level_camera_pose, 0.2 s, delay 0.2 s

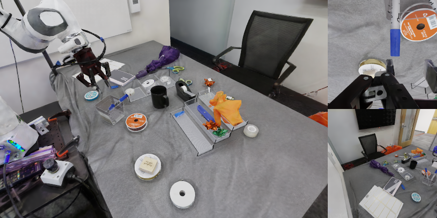R -271 404 588, 37 87 -33, 67 -1 74, 42. Camera 615, -4 67 74, 100 6 0
R432601397537587467567499574042

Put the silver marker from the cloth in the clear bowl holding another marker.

R430598396537587466567501574042
